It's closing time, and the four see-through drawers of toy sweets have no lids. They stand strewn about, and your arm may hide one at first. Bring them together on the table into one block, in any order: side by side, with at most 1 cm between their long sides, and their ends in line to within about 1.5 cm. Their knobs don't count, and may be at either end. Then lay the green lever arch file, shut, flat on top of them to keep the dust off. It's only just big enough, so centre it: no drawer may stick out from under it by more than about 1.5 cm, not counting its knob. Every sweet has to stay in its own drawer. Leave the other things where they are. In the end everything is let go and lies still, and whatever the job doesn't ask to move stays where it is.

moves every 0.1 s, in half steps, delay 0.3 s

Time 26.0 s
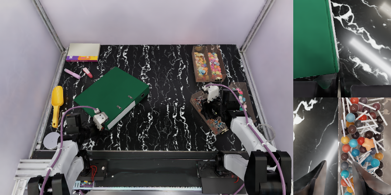C559 R565719364466570563588500548032 L448732343564557551563498423003

R503524489
R500522487
R501522485
R501524485
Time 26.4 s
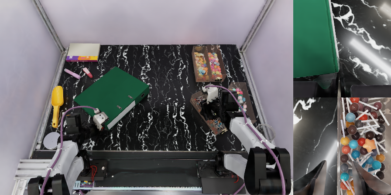C559 R565721364466569563588500548032 L448732343564557552564498423003

R503524484494504500500
R501522485
R502512493
R501504497
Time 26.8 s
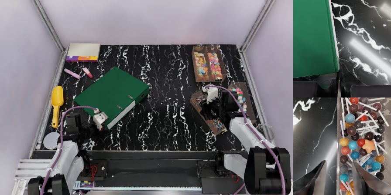C559 R565722363466570563588500548032 L448731343564557552564498423003

hold
hold
R500500500501500502469
R500500500501500502469
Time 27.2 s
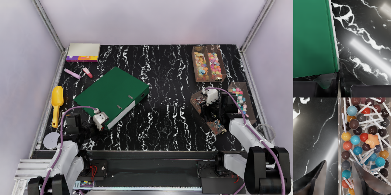C559 R566724362467571562589501547032 L448731343564557552564498423003

R500500500501500502480
R497500497
R497500497
R497500497
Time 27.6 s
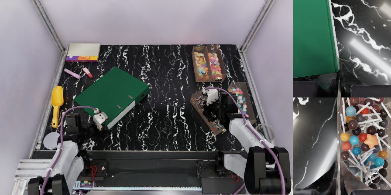C559 R566724363467570563589501546002 L448731343564557552564498423003

R497488497
R497476497
R497454497
R498432501
R496434506
R497442516506498500499
R497456518508496499499
